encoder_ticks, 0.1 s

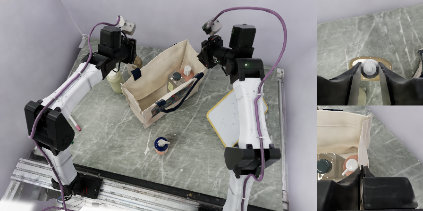R joints 13 140 150 -46 -32 -21, 581 -88 244, 55 68 -49, 78 -63 0, 5. L joints -10 122 106 -18 0 1, 586 205 178, 82 -14 -56, -17 -98 0, 31. Camera 127 -34 811, 35 10 -93, 22 -98 -2
2197,3641,3756,1528,1678,1811,5,1939,3436,3257,1840,2048,2054,31

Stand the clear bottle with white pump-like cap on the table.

2197,3641,3756,1528,1678,1811,0,1945,3450,3258,1871,2050,2052,0
